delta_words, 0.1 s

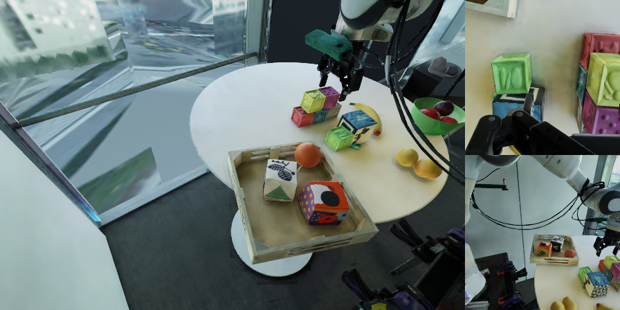R 308 372 621, 0 100 -2, -38 2 93, 87. Camera 518, 0 72 69, 100 0 0

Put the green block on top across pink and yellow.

R right 31 down 35 near 62 tipaway 1 ccw 3 open 1
